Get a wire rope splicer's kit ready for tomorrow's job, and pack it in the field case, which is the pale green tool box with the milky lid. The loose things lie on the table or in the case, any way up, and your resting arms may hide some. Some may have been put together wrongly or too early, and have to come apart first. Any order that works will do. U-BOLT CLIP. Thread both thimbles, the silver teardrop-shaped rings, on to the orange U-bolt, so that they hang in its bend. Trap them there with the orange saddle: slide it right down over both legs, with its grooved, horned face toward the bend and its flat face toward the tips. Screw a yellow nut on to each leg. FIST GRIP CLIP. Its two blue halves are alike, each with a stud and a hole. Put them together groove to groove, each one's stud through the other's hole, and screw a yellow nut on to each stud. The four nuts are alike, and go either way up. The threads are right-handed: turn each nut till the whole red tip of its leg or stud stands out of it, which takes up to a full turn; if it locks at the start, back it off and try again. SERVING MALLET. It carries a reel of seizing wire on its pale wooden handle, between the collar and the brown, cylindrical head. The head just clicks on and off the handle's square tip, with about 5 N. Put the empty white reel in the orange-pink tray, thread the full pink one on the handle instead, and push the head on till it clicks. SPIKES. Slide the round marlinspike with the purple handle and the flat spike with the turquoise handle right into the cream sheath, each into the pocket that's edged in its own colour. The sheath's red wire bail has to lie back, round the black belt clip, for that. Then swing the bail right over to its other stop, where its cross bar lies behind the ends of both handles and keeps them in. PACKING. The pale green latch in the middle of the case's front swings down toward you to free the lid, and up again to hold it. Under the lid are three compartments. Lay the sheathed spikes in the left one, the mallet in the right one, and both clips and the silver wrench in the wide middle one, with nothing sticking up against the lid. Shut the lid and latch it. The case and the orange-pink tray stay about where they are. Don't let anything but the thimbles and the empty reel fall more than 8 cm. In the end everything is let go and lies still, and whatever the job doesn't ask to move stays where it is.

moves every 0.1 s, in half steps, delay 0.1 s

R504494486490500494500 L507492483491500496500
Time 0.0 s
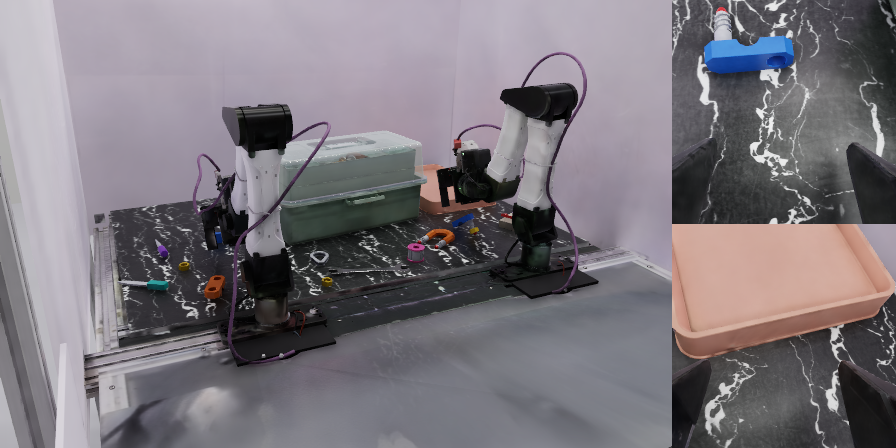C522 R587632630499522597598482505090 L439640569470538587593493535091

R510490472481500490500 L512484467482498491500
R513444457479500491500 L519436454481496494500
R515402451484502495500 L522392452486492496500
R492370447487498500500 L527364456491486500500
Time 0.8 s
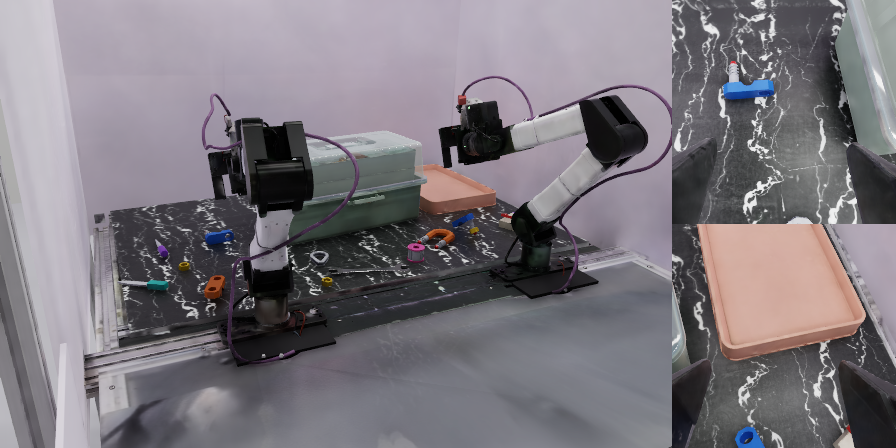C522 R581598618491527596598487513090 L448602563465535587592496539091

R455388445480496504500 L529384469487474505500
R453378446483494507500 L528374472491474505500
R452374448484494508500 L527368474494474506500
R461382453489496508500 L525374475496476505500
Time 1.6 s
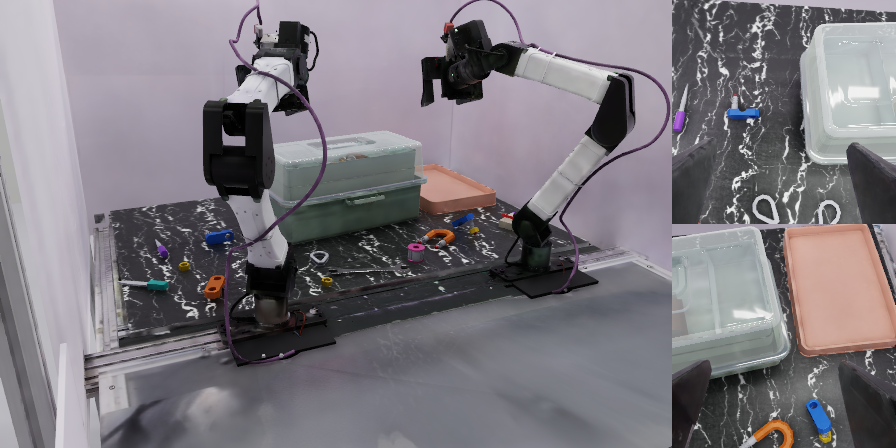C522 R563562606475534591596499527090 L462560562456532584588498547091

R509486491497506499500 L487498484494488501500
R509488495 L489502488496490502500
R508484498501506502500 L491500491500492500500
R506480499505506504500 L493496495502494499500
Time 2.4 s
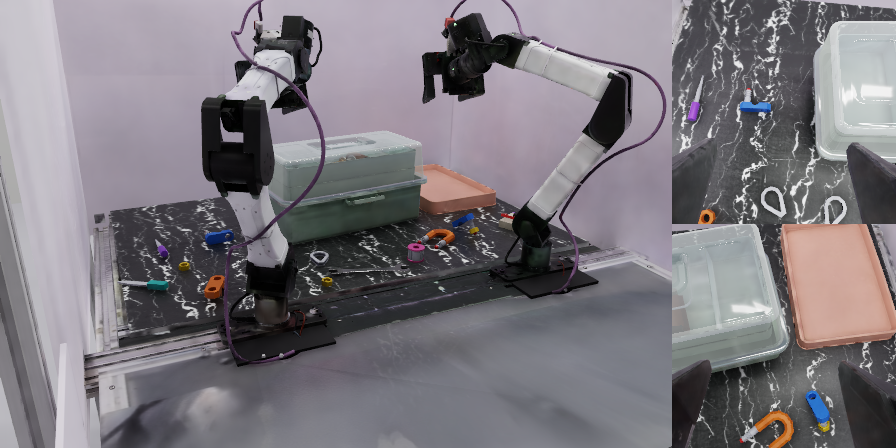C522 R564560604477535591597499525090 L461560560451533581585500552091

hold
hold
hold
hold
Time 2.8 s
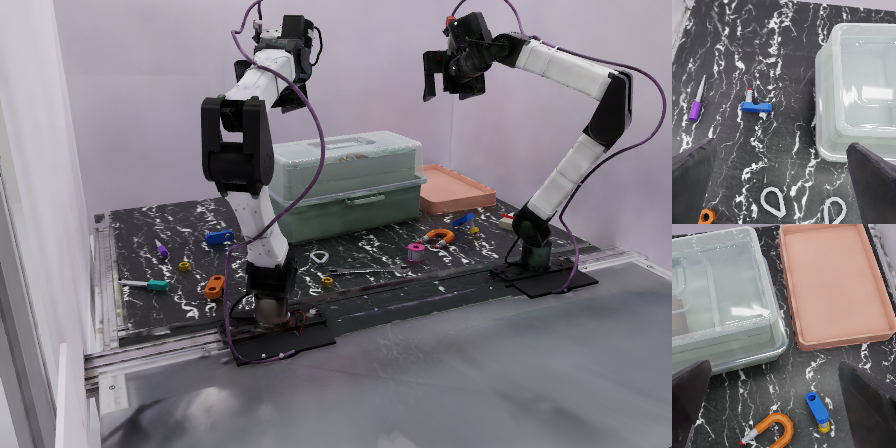C522 R565560605477535591597499525090 L461560560451533580585500552091

R515514474486494496500 L499512469488506495500
R533528446475488491500 L498526436476512490500
R549536417460482485500 L501534400462520484500
R560538396452476482500 L506540375452528478500
R564536387447474481500 L509538364450530474500
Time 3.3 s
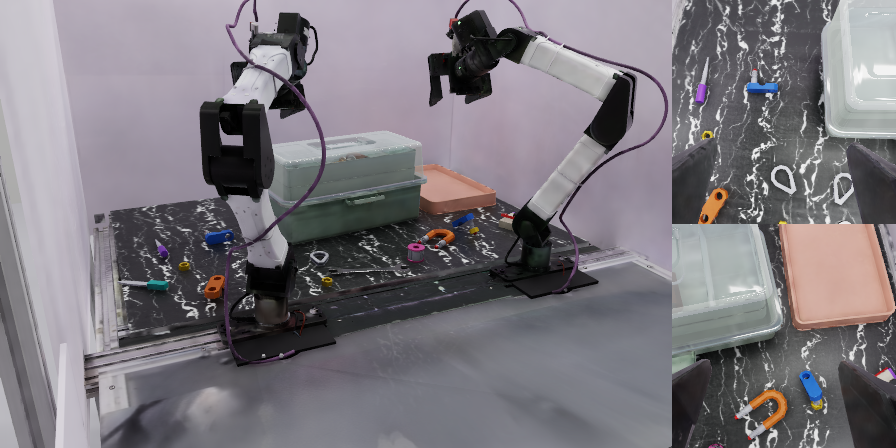C522 R570562597475546585596498529090 L459561550456544578588502548091

R568542385444474480500 L513544362446532474500
R557544399449478480500 L514546382449530477500
R547542414454482481500 L515542401456528481500
R533536435463486486500 L521536432465524485500
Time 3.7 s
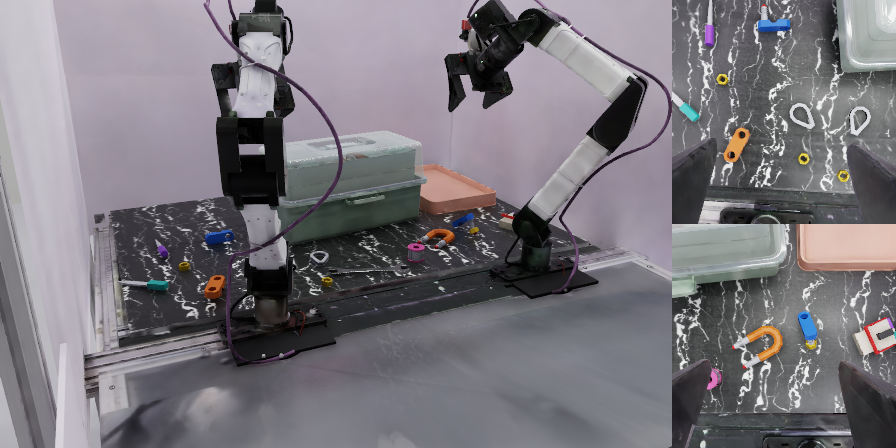C522 R578564584471564571592498539090 L457563532465562570590501544091

R522530452471488488500 L522530452473524487500
R511524469480492492500 L523522474484520491500
R506518481486496494500 L516516487489516492500
R503512489491498496500 L514510497493512495500
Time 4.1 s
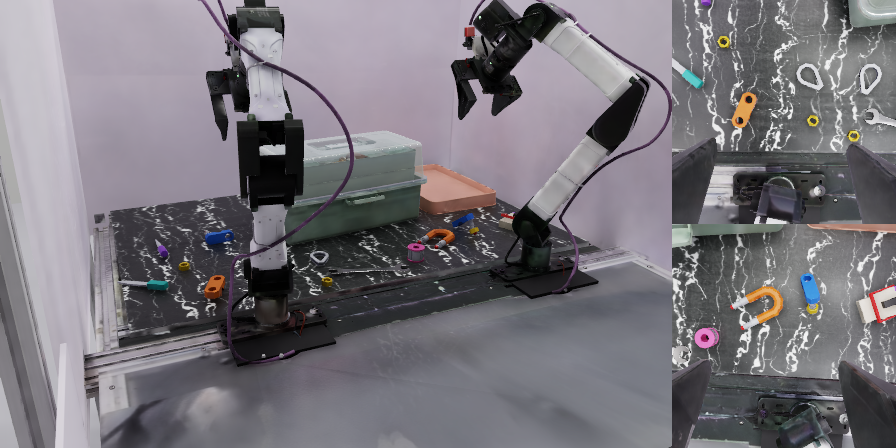C522 R580567579471572563590498543090 L458566526471570565592501539091

R501508493493498499500 L512508501495510496500
R499506494493498499500 L510506502498508496500
R500506496 L510506502499508498500
R500506496 L507504501499508498500
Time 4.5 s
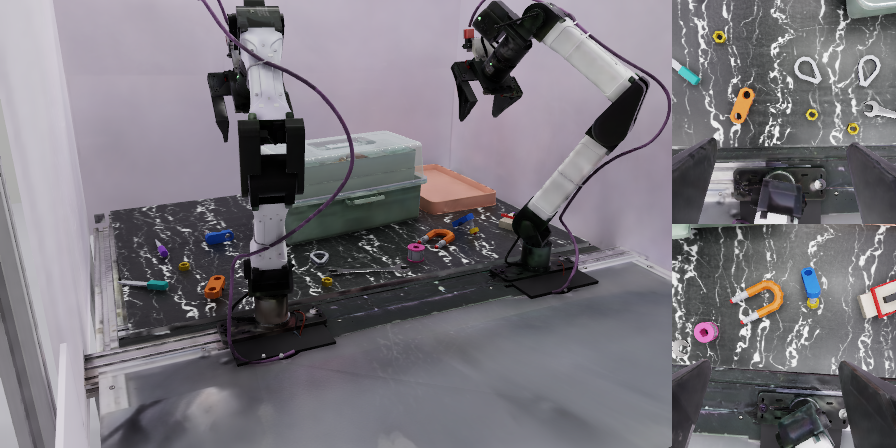C522 R580567578471573562590499544090 L459566526474571565593501537091

R501504497 L504504500
L503504501
hold
hold
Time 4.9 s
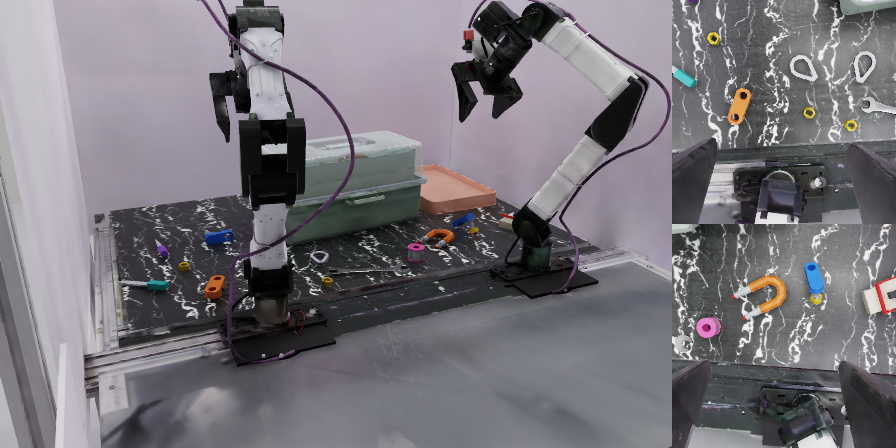C522 R580568578471574560590500544090 L459566526476571566594500534091

hold
hold
hold
hold
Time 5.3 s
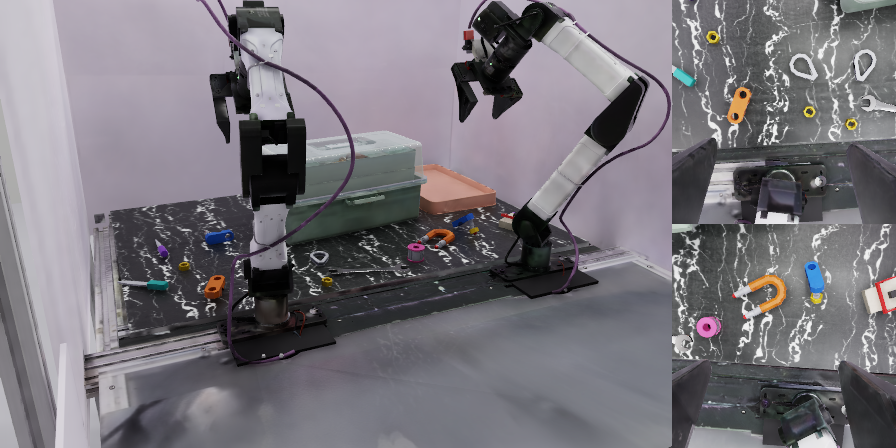C522 R580568578471574560590500544090 L459567526476572565594501534091

hold
R469504523512478510492 L502504538513516500492
R439510544520454521492 L507508573527532499492
R429528576535438531476 L506520610541552501476
R425532597546428539481 L510518633556566502482
R426540616553424544469 L516522641567578503469
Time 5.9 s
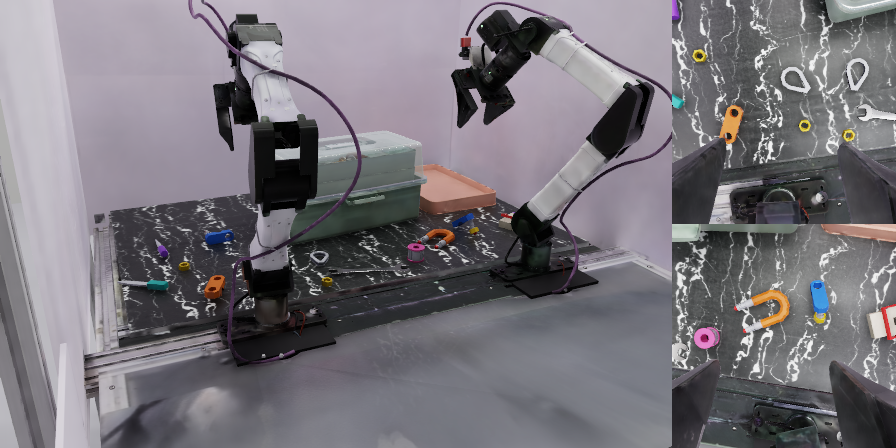C522 R578576586458568560584503555065 L458575534487567573597496522066

R424540626556420545481 L526518643574586504481
R426552630554420546467 L533530634576592503467
R433560626553422544479 L535538626577592500480
R441560611548428540472 L530542608571584501473
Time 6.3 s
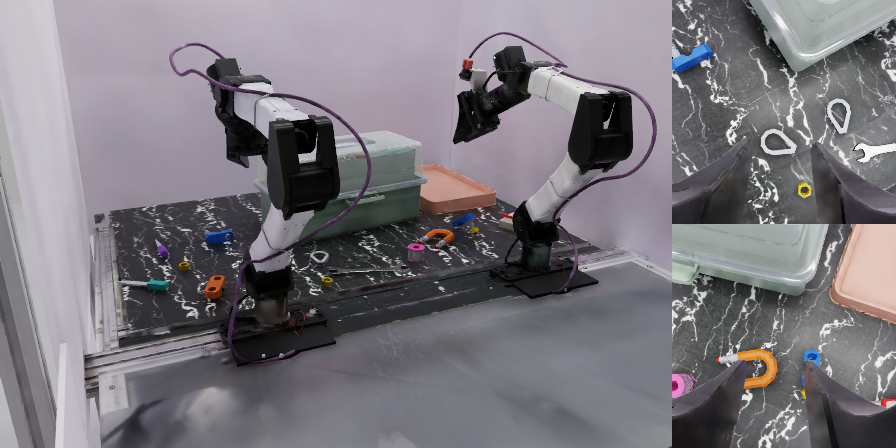C522 R574590606433550555567508574027 L459589551517547587598489487028

R450556597545436537485 L526542592564574500486
R455538574540446533485 L518532577556562502485
R461524559539454531495 L513524563548552501494
R467518545534460525500 L509510552545542503494
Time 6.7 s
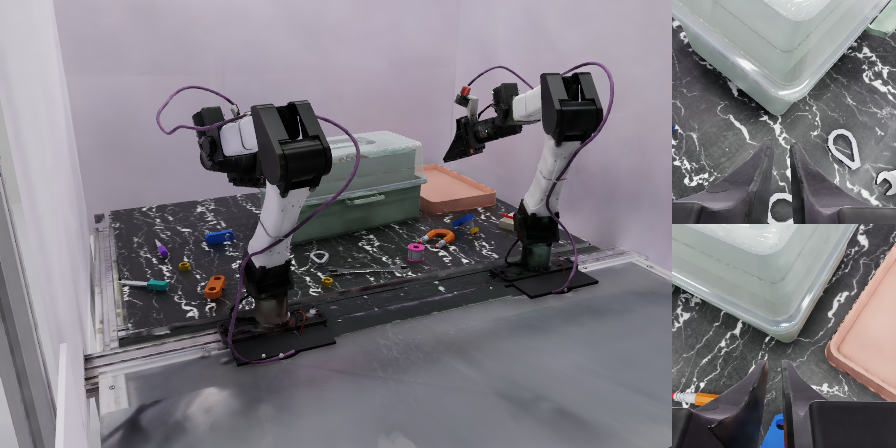C522 R570604622416534543548510587007 L461603563544529585590488458009

R473520535528464523500 L508510545538538503500
R478514535526468520493 L507516539532534501494
R478512535524470519493 L505520536527530499500
R482510525518474517500 L503516530522526499500
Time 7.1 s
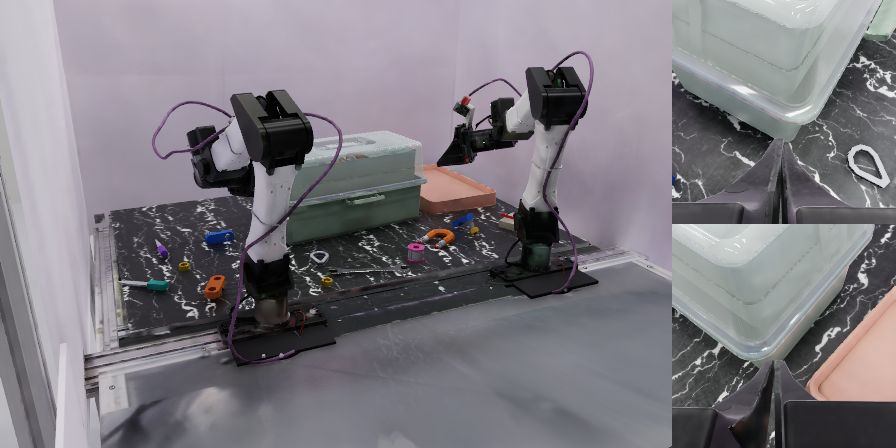C522 R568610629409523535537506593000 L460609570555518581583493445000

R483504518515478515500 L501506524518520500500
R486492516514480513500 L501496522516518500500
R485488515514482513500 L499490523517516502500
R488490516514482513500 L497494524514516501500
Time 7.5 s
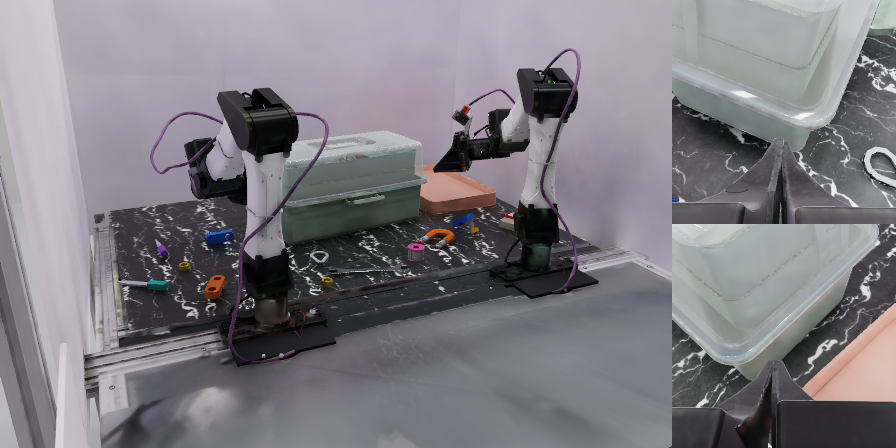C522 R566613633406518529530503595000 L459613573561514578579495439000

R489498513511482512500 L495496525514516501500
R489498513508482511500 L496496522513516500500
R489496513508484511500 L498496522513514500500
R490490507506486508500 L499492514512512501500
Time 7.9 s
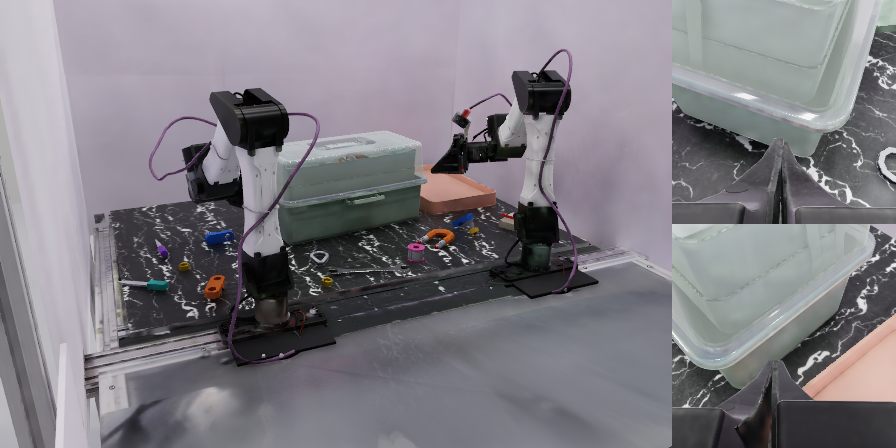C522 R565615637404513525525501597000 L458615576564511576576498436000

R493488499506490506500 L501486511509510500500
R494486494503492505500 L503482505506508499500
R495488491502492504500 L503482505504506498500
R497492490500494504500 L502486504501506497500
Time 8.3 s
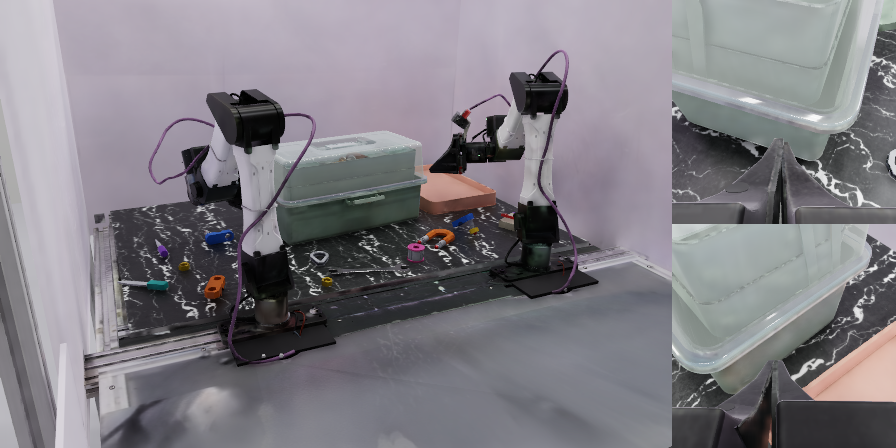C522 R565615638403511523523499597000 L458615577565509575575501434000

R497494490499494503500 L504488503501506497500
R498494492 L504492503
R497498495 L504500498497504495500
R498498496 L504504498495502496500
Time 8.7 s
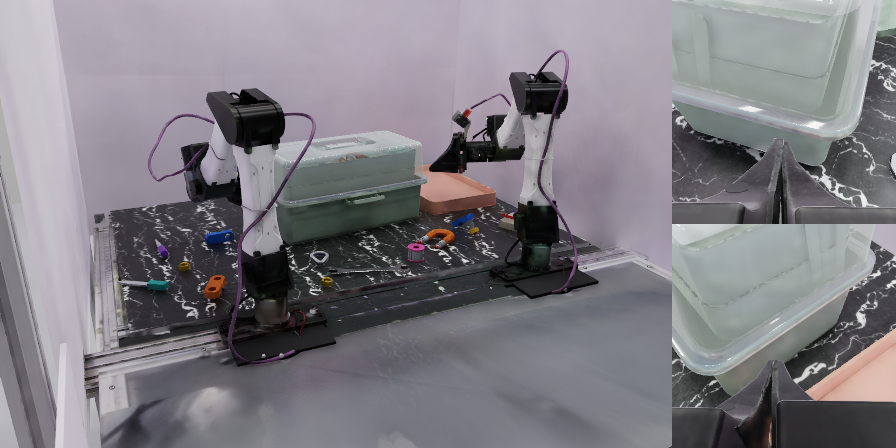C522 R564614637403510521521499598000 L458613578567507574574502433000

hold
hold
hold
R480490488 L518488509501498502500
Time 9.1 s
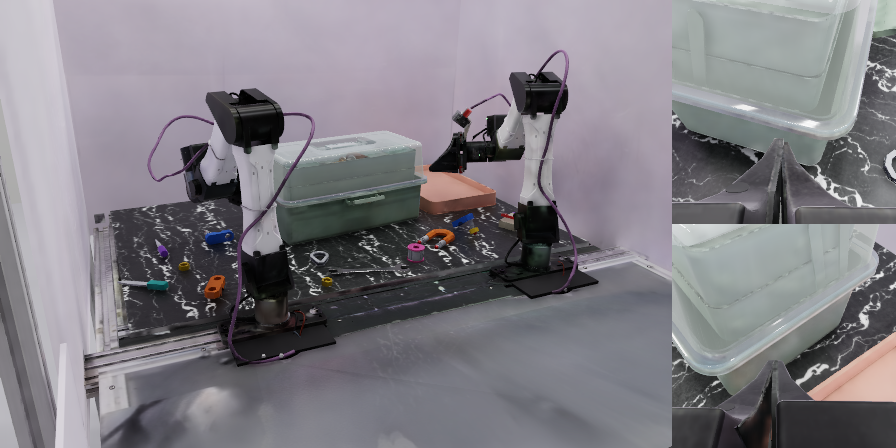C522 R564614637403510520520499598000 L458613578568507573573500432000

R463480477 L536474517
R454480473 L543480522
R452484469 L544486524504496503500
R461492473 L533492523505492504500
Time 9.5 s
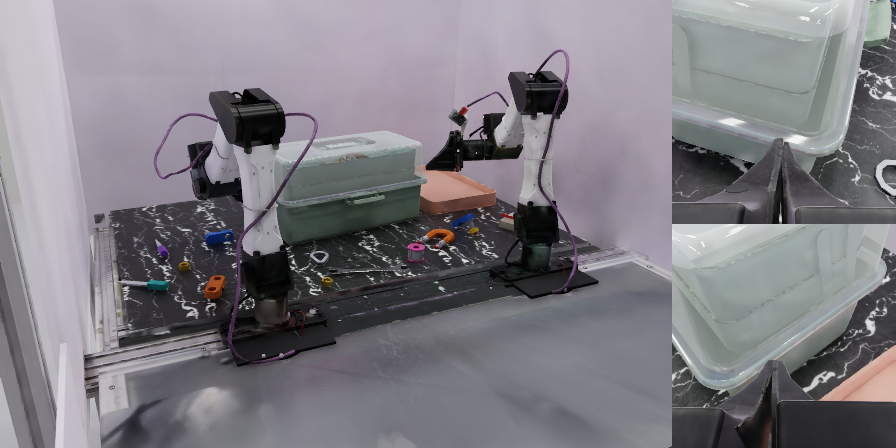C522 R560611634402509519519500598000 L464612580570508571572498430000

R469502480 L525498521502492504500
R474504485 L520500521502492504500
R474502485 L520498521504492503500
R477500483 L520498517505494504500
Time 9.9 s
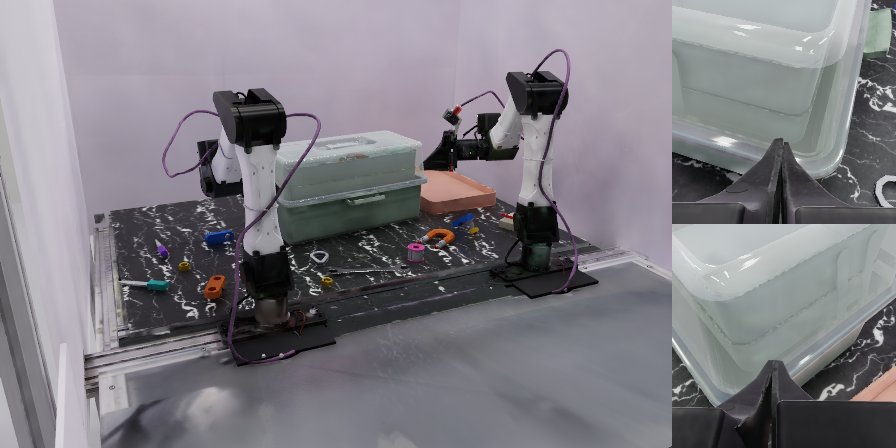C522 R557612634403510522522500598000 L466612582568508573573497432000

R477500478 L518498513505496504500
R479500473 L518500509
R477500469498494501500 L519502506
R477500469498492501500 L519502506
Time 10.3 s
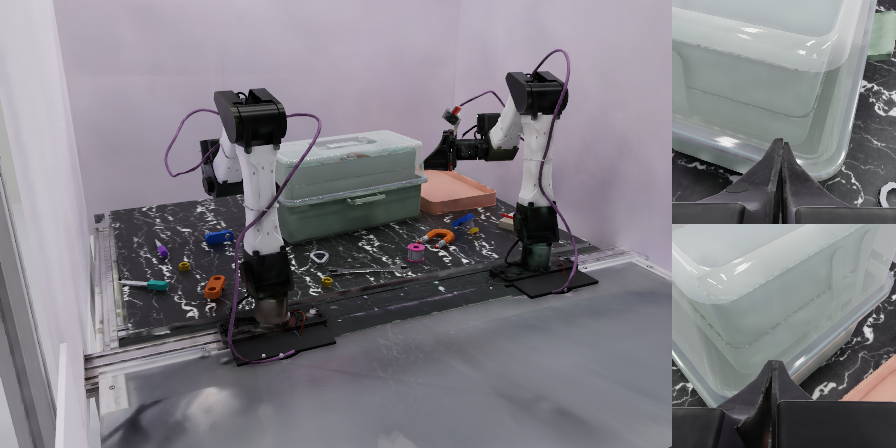C522 R557612635404510524524499597000 L466611583567508574574498433000

R477500469498492501500 L519502506
R479500468498492501500 L518502504
R480502470496490502500 L519502501
R480502470496488502500 L519502501
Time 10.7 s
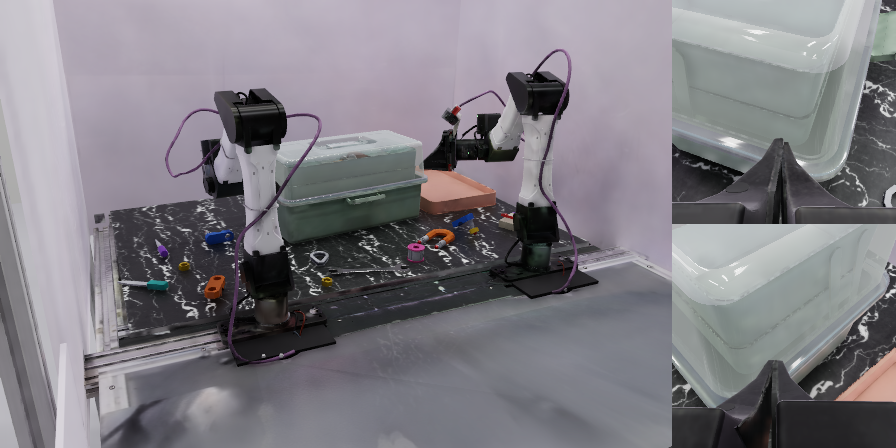C522 R557612635405510528528497596000 L466611583565508575576499435000

R480502470495484503500 L520502499
R480502470495484503500 L520502499
R480502470495484503500 L520502499
R480502470495484503500 L520502499
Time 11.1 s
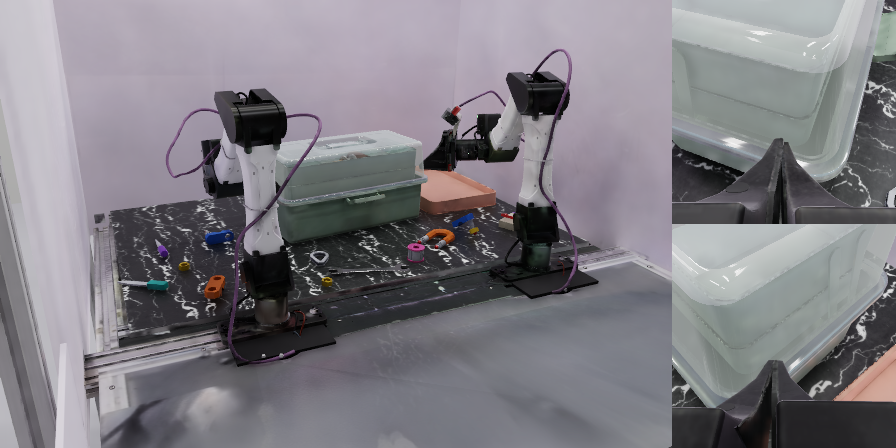C522 R557612635405510529528497596000 L466611584565508576576500435000

R480502470495484503500 L520502499
R480502470495484503500 L520502499
R480502470495484503500 L520502499
R480502470495484503500 L520502499
R478500471493484504500 L520496499502506499500
R479498473492484506500 L520490499503506496500
R477472478497484511500 L518464504509506495500
R475448482502482512500 L515436508516508496500
R472432485504482516500 L515420510518508495500
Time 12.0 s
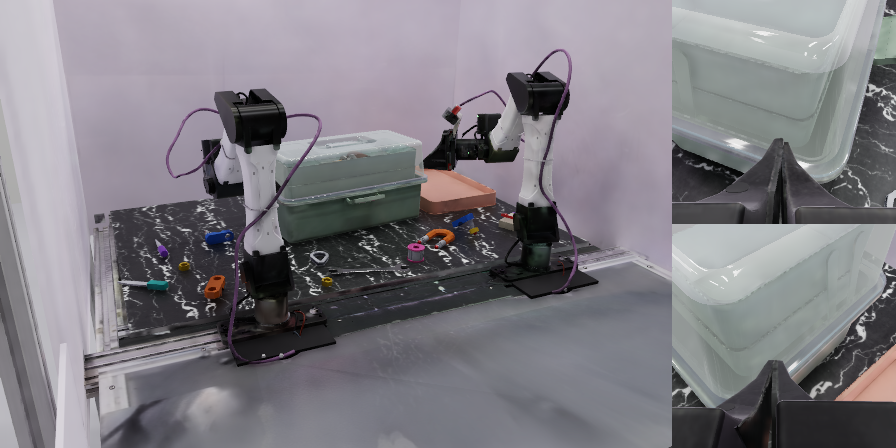C522 R557610636405508530530498595000 L465610584564506577577499436000

R470420486505480518500 L513408511520510494500
R466414495504480520500 L509398518523510492500
R463414504501478520500 L507392521523512492500
R459410513502478521500 L503388528524512490500
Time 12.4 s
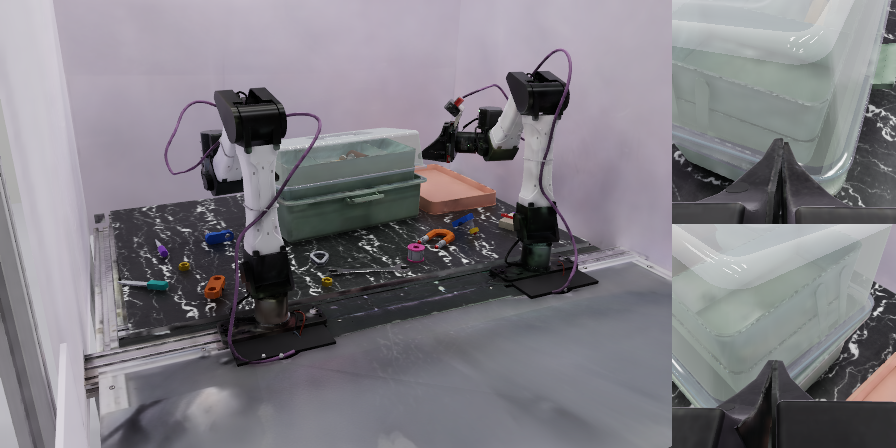C522 R556601638405500531531499595000 L464601587563499578578498437000

R456412519501480520500 L500390534521514489500
R452422525499480519500 L494398540518514488500
R448426530500482516500 L490404541517512489500
R445434541500484516500 L485412549516510492500
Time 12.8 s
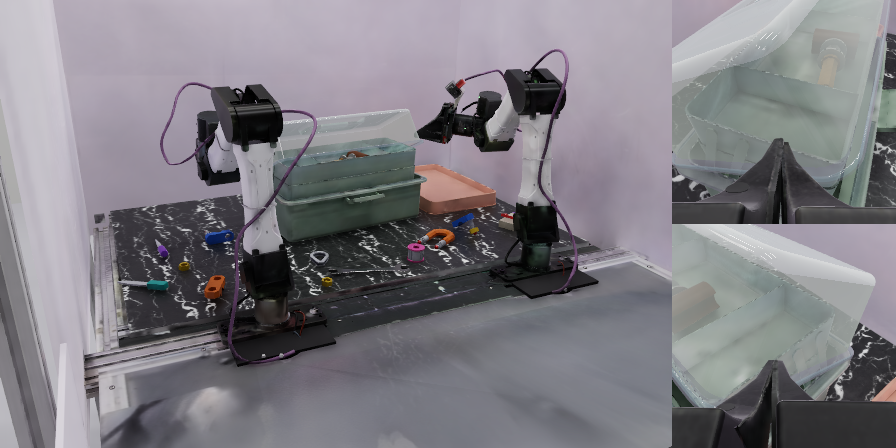C522 R553588645405490528529500596000 L460587594564488576577499436000

R441440547500486513500 L479420554514506492500
R438452558498490513500 L471434565512496493500
R437464565497494511500 L464446573510486493500
R435476573498502508500 L459458576510474493500
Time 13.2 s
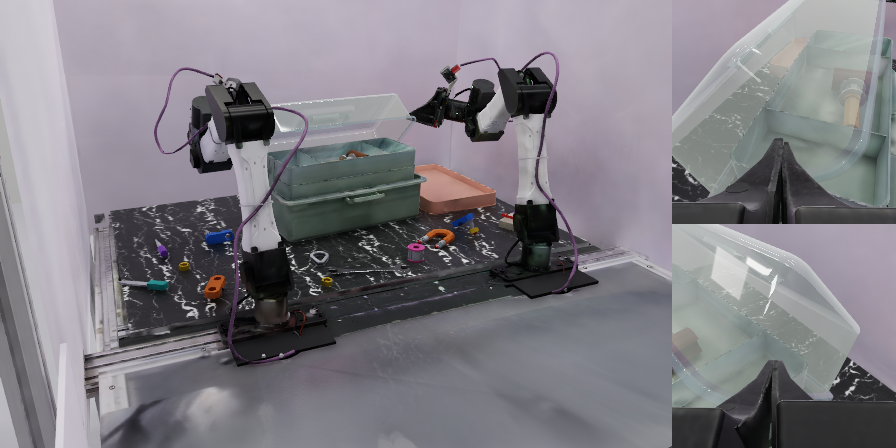C522 R548578655405483526527499596000 L455578603563482575577502436000

R435486578498508508500 L454468583508464494500
R435498582497512506500 L452478589508456494500
R435508587497512506500 L449484593508452494500
R436520584497512504500 L450496590506454494500
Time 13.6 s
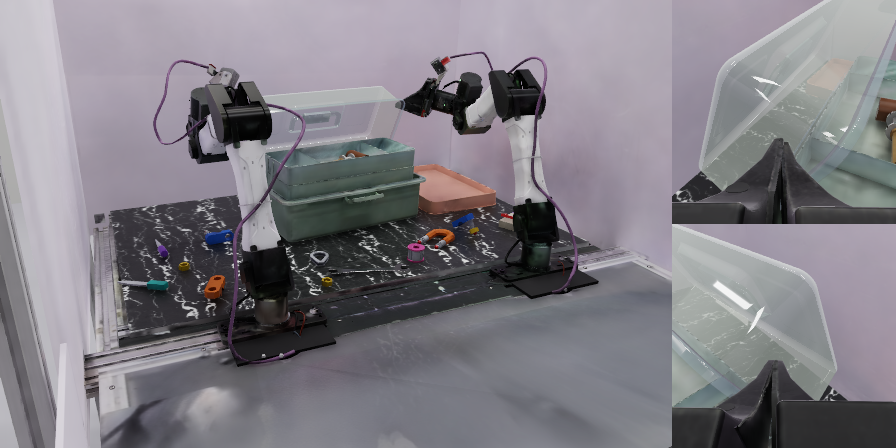C522 R541573667408478531533498595000 L448572614549475584587503450000

R438530580496512502500 L455504585504456495500
R443540571496510500500 L459514576503460496500
R446546565495510498500 L462518570501462497500
R450550559492508498500 L468522563499466498500
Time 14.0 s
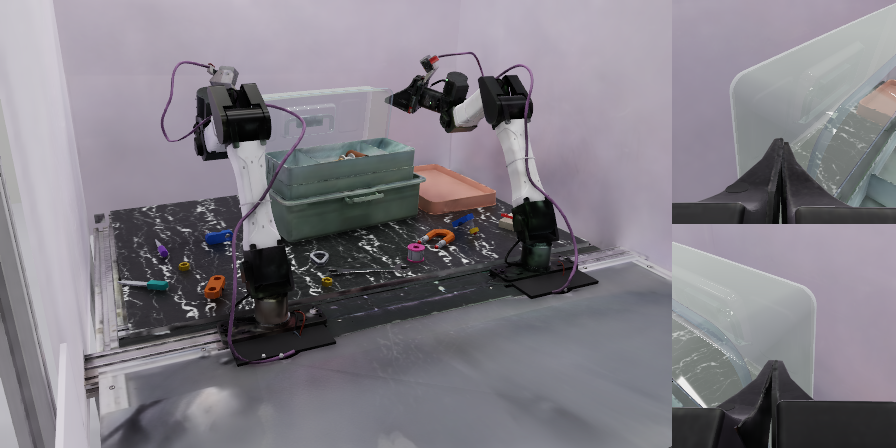C522 R535573678411474537539497592000 L442572625530471591595503469000

R451554553492508498500 L471526556499470498500
R456556546494504497500 L476526549497474499500
R458556540494504497500 L481528544497478499500
R462554531493502495500 L486524537497482499500
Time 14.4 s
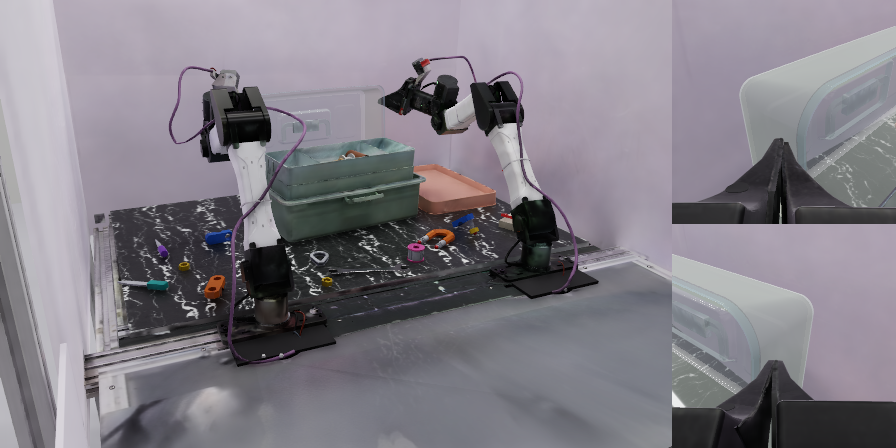C522 R531576685414472542544498590000 L438575632517470594598501483000

R465552528493500495500 L490520532498484501500
R468544521494498494500 L495516525498488501500
R470540516495498496500 L498512522498492501500
R477528503496496497500 L502516512496498500500
